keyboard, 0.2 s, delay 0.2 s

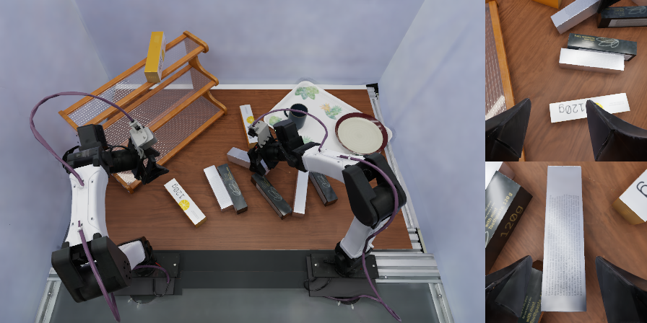R 58 891 511, -66 65 37, 55 10 83, 73. L -235 748 428, 75 45 48, 54 1 -84, 61. Camera 966, 1 87 49, 100 -1 0

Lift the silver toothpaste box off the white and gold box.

R> x1
